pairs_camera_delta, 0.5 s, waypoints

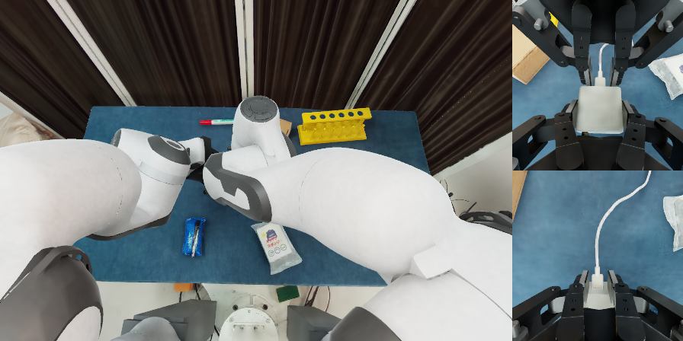R -36 8 821, -12 37 92, 11 93 -36, 23. L -82 14 825, 64 21 74, 12 92 -36, 48. Camera 879, 0 -36 -93

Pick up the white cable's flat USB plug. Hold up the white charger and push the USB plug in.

R: position x=+2 y=-6 z=-17 grip=+13 | L: position x=-3 y=+10 z=+24 rotation rx=+0.1 ry=-0.2 rz=+0.2 grip=-40
